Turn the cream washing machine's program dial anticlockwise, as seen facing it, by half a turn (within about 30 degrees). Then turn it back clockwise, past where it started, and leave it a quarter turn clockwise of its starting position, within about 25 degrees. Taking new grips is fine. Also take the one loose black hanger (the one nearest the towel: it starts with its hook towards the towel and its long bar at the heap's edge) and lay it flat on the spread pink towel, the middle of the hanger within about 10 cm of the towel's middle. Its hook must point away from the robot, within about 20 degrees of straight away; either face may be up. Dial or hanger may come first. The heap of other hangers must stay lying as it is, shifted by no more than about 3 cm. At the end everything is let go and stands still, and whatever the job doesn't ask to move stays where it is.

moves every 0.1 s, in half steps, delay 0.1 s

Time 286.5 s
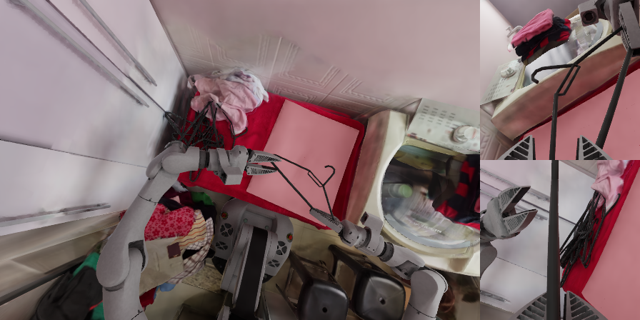C582 R560676226414514548531590530010e610664114 L528660270594533496475564427036e411620198

R498502496501494502491
R498502495501494502491e514480503
R500496500e516478497
R511490506
R506492504
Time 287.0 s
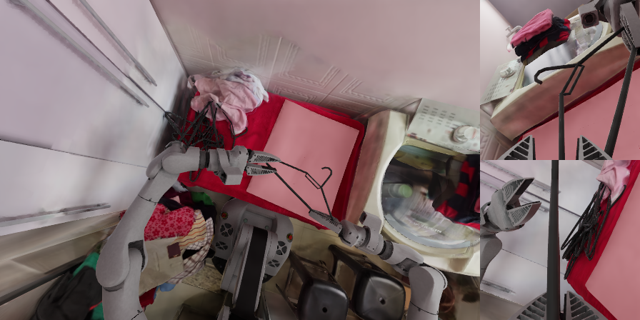C582 R560677225412513545529590531010e612661115 L528660270594533496475564427036e411620198

R501496502
R501496502
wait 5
L525508498499500503500
L546514495
L550516494498500505500
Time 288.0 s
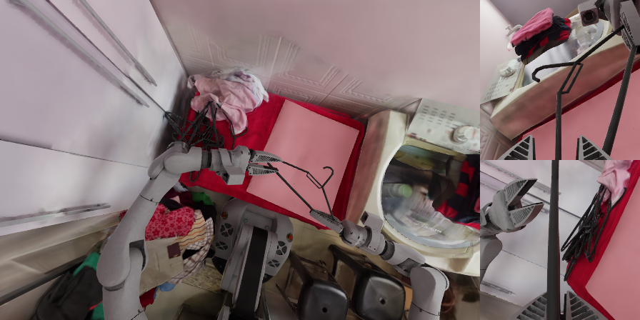C582 R560676225412513545529590532010e613660115 L531660270594533497475563427036e412620198

L535512496
L530508498
L525512498
L523512499
L517512499
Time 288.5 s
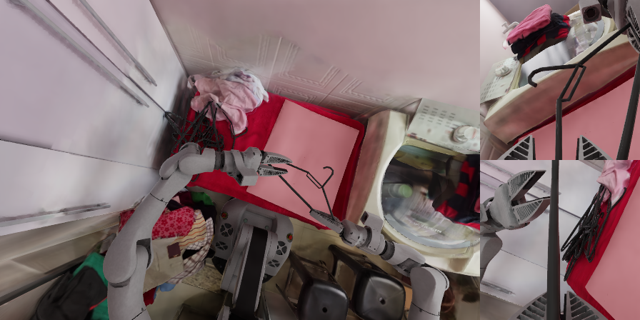C582 R560676225412513545529590532010e613660115 L539663269594534496474562426036e415620200

L513512501
L510510502
L510510502498500501492
L510510502498500501492
L509510500501500502495
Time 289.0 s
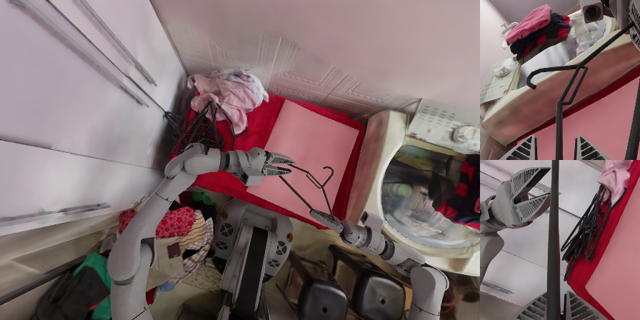C582 R560676225412513545529590532010e613660115 L543664269594534496474562426030e418621201

L506508499
L504506500501500502472
L503506501500500500472
L501504502500500500492
L501502502500498500494
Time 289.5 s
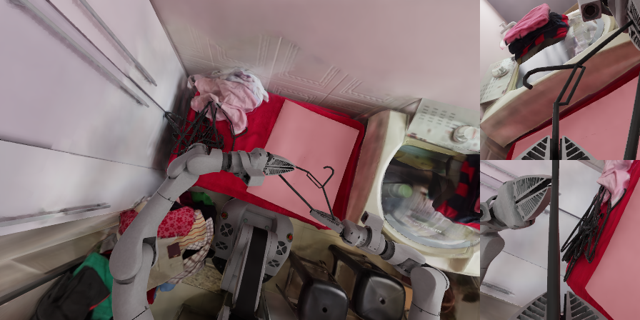C582 R560676225412513545529590532010e613660115 L544665268594535496474562426006e418621201

L501502502498498501494
L501502502498500501494
hold
hold
hold
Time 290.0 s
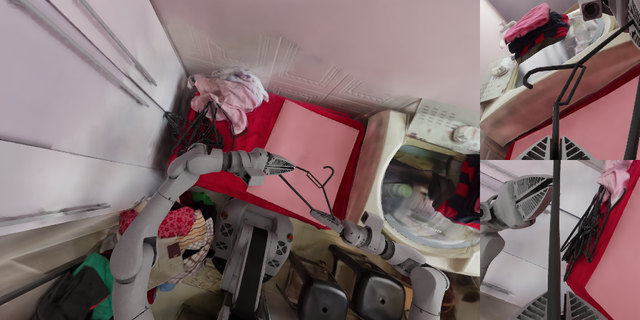C582 R560676225412513545530590532010e613660115 L544665268594535496474562426006e419622202

hold
R499500498500498500531
R499500498500498500531
R501502502500500500522
R501504502
hold
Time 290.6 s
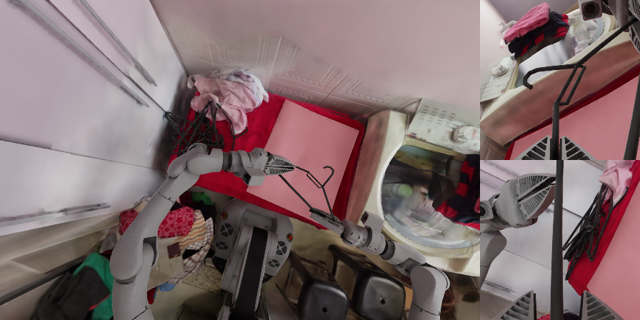C582 R560676225411513544529590532038e613660115 L544665268594535496474562426006e419621202

hold
hold
R519502483500504500509 L488500507500498500494
R537502464500508500509 L478498514500494500494
R545508452499510498505 L468498521500494500494
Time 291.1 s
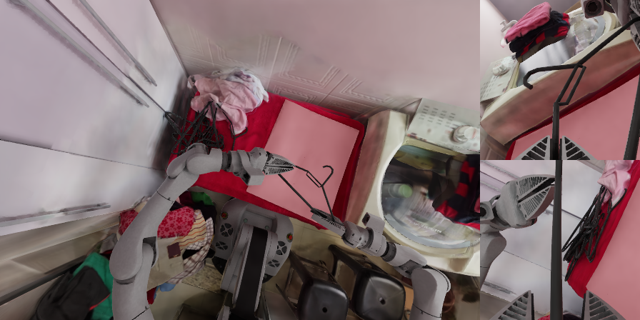C582 R562676223412512546529590532044e613660112 L543665270594535497474562426006e418621201

R544514450499508498500 L465500520500494500494
R537514455497506499500 L481512532490488507494
R530508465498506501500e515480450 L501522541481482511494
R515504480 L521536539477482512494
R505504491 L533548536477482512494
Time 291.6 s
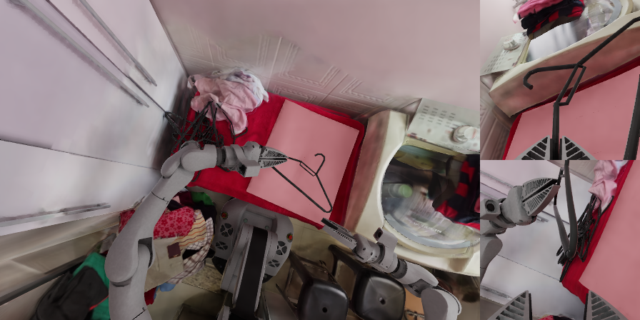C582 R572677214415513552532590530047e617656098 L538668278592540504480554418006e418620201

R498498496 L527532521486488508494
R497498497 L526534515488490507494
R497496499 L531550517482488510494
L532550514484488509494
L533552512484488509494e539518509
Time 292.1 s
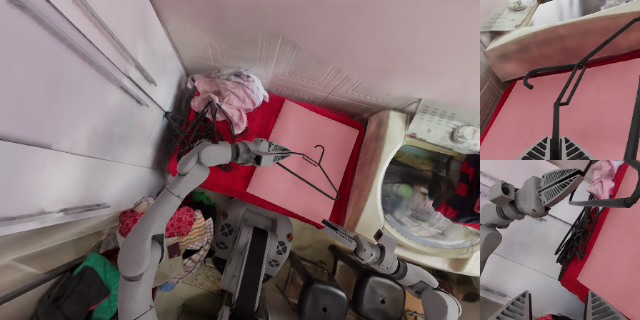C582 R572678213415513552532590529047e618656097 L545680284587549509487539409006e426620204

L531562511482488510494e545520509
L529572502482490510494
L522568499484490509494
L515562500486488508494
L510554498486490508494
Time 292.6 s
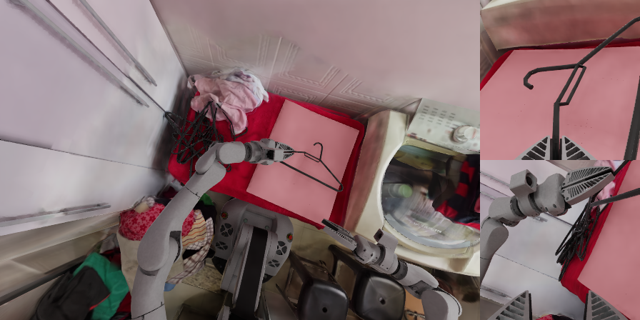C582 R572677213415513552532590529047e618656097 L551694287582557511495526404006e436623207

L509544496487492506494
L507526497493496503494
L503522497
L501524497
L500526496
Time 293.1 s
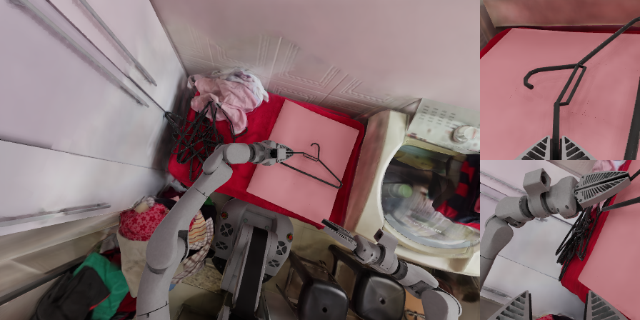C582 R572677213415513552532590529047e618656097 L552702287579560511499519402006e441624207

L500522496
L499520498
L499518498
L500518496
L500518496
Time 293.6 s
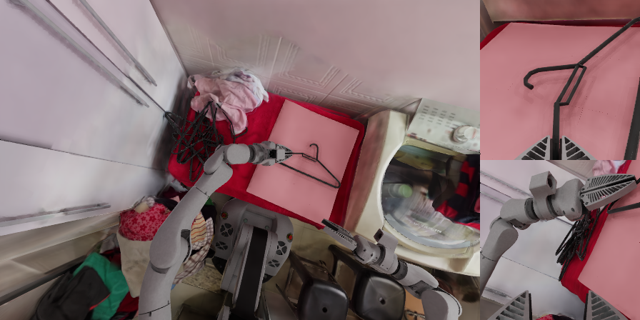C582 R572677213415513552532590529047e618656097 L552705287579560511499519402006e442625207

L501516497
L499514498
L498510496
L498508496
L500506496
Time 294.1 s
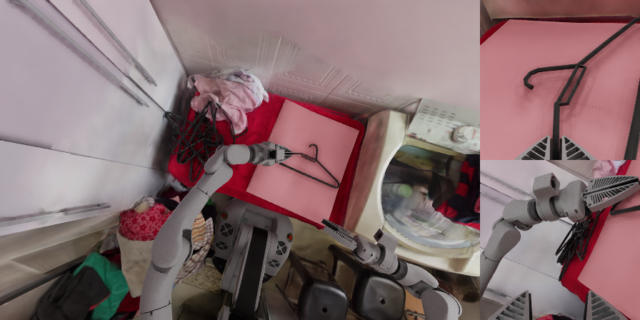C582 R572677213415513552532590529047e618656097 L552707287579560511499519402006e443626207

L500506496
L498506496
L499506498
L499504498
hold
L499502498500500500520
L500500500500500500520
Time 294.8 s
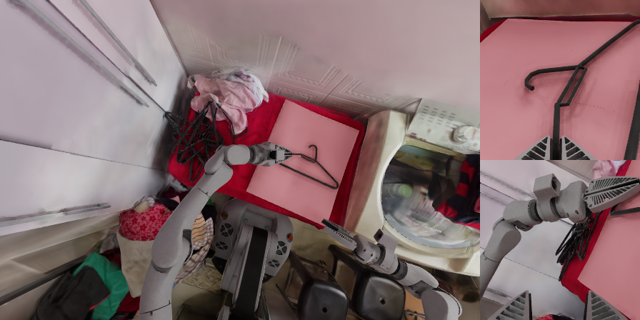C582 R572677213415513552532590529047e618656097 L552707287579560511499519402008e443626207

L500500500500500500515
hold
hold
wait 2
L491480500500500500506
L481460497500500500506
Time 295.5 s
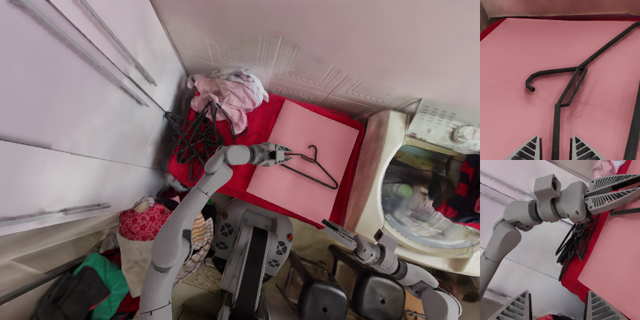C582 R572677213415513552532590529047e618656097 L552707286579561510498519402025e442626207

L464434498502500499507
L451418497502500499505
L440410498499498498505
L438408499
L461444502
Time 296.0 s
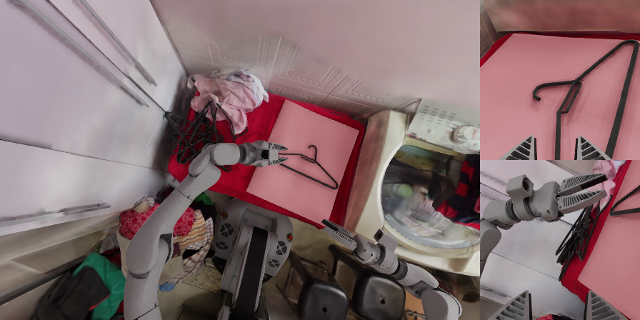C582 R572677213415513552532590529047e618656097 L542691284579560510498519402033e429620205

L486478504
L500494500
L502494499
L502496499
hold
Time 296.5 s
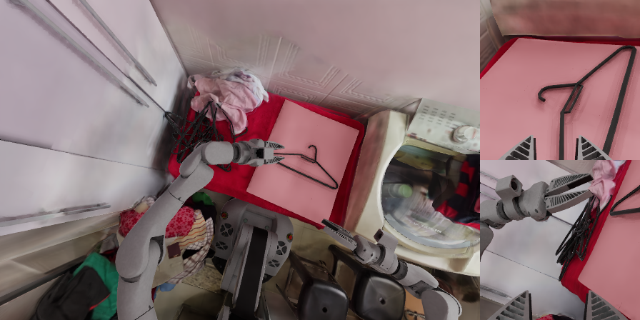C582 R572677213415513552532590529047e618656097 L538686285579560511499519402034e425618204

hold
hold
hold
hold
hold
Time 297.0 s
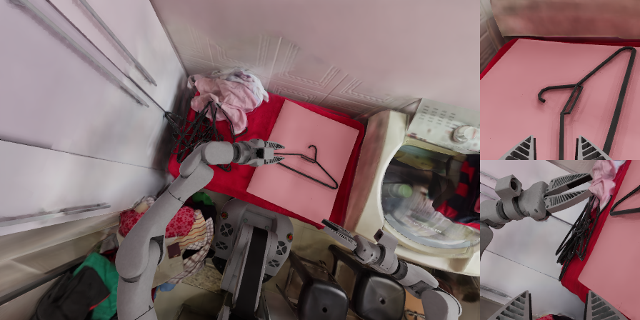C582 R572677213415513552532590529047e618656097 L538686285579560511499519402034e424618204

hold
hold
hold
hold
hold
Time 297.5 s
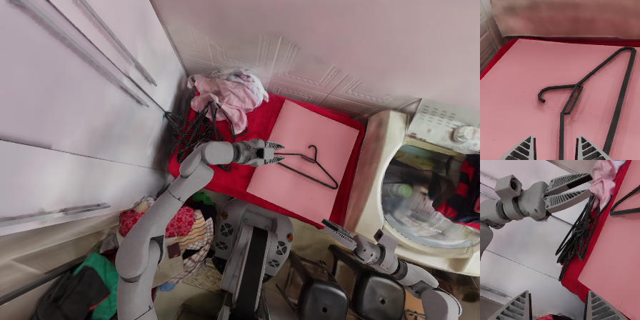C582 R572677213415513552532590529047e618656097 L538686285579560511499519402034e424618204

hold
hold
hold
hold
hold
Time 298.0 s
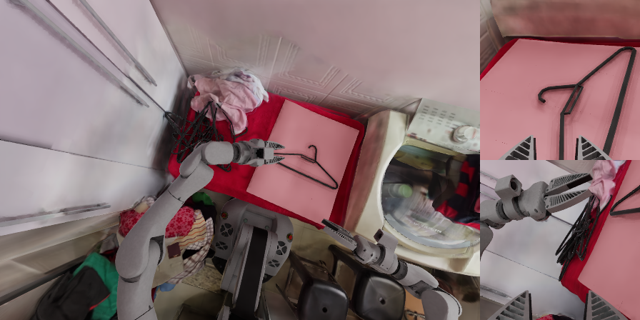C582 R572677213415513552532590529047e618656097 L538686285579560511499519402034e424618204

done
